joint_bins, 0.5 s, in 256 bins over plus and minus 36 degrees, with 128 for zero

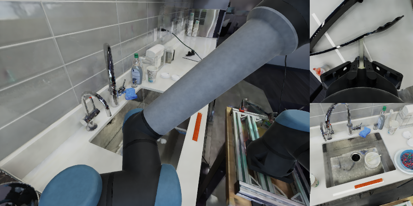R joints -147 -56 101 -135 -90 -33, 442 448 194, 0 0 -100, 92 -40 0, 13. Camera 317 475 698, 30 -74 -60, -91 -40 4

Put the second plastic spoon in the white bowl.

126 120 133 130 128 126 0
